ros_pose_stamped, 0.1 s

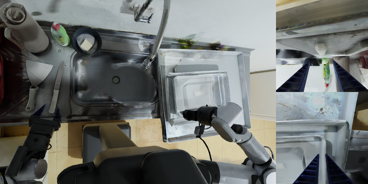R 207 -331 127, -9 2 -100, -9 100 3, 17. L 242 350 46, 73 -16 -66, 20 98 -1, 57. Camera 304 191 897, 2 -31 -95, 0 -95 31
right_pose: {position: {x: 0.2066, y: -0.3315, z: 0.1267}, orientation: {x: 0.044, y: -0.998, z: -0.013, w: 0.045}}
right_gripper: {position: 0.0173}
left_pose: {position: {x: 0.2420, y: 0.3502, z: 0.0456}, orientation: {x: 0.091, y: 0.908, z: -0.045, w: 0.407}}
left_gripper: {position: 0.0574}

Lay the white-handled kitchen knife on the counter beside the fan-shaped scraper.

right_pose: {position: {x: 0.2100, y: -0.3324, z: 0.1658}, orientation: {x: 0.045, y: -0.998, z: -0.013, w: 0.042}}
right_gripper: {position: 0.0574}
left_pose: {position: {x: 0.2425, y: 0.3510, z: 0.0816}, orientation: {x: 0.089, y: 0.883, z: -0.049, w: 0.458}}
left_gripper: {position: 0.0804}
